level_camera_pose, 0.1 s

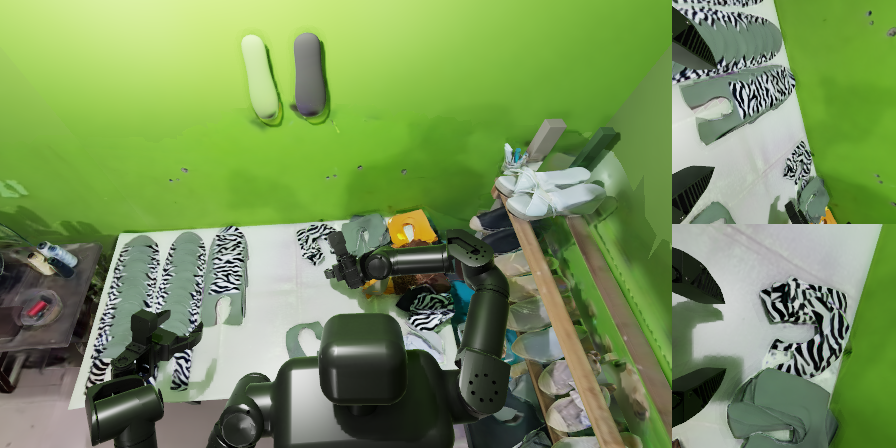R 3 1177 564, -19 87 46, 91 -2 41, 68. L -415 996 329, 25 59 77, 95 2 -32, 94. Camera 1233, -1 84 54, 100 1 0
R501794391481587546591498541068 L396749332525559577595502468094

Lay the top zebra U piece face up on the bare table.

R527788418488585552594492534069
